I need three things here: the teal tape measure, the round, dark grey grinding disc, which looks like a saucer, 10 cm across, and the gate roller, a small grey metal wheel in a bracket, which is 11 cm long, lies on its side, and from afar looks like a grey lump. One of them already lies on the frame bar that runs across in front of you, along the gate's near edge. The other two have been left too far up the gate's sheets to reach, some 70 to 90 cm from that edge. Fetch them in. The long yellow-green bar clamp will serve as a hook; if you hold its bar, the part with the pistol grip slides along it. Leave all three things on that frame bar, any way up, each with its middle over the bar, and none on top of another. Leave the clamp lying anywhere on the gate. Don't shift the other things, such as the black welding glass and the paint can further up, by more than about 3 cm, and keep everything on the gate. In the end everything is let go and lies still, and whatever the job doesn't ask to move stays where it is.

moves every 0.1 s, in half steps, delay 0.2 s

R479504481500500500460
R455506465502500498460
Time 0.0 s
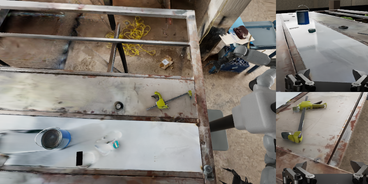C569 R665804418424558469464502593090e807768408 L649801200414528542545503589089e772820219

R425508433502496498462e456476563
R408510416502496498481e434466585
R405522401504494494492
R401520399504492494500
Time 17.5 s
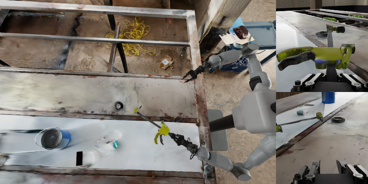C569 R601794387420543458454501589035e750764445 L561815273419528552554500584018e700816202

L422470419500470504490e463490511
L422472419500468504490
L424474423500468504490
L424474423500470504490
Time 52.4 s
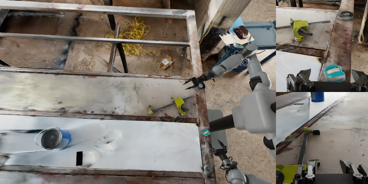C569 R606803376414541470467500594049e750764445 L649803259490557581599500513085e738755166

hold
hold
hold
hold
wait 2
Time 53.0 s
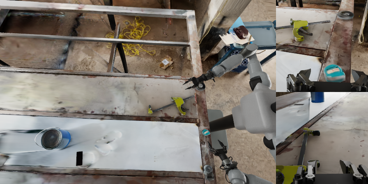C569 R606802376414541470467500594049e750765444 L649803259490557581599500513085e738755166

hold
hold
hold
hold
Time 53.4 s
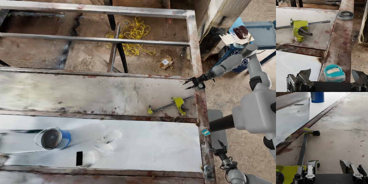C569 R605802376414541470467500594049e750765444 L649803259490557581599500513085e738755166

done
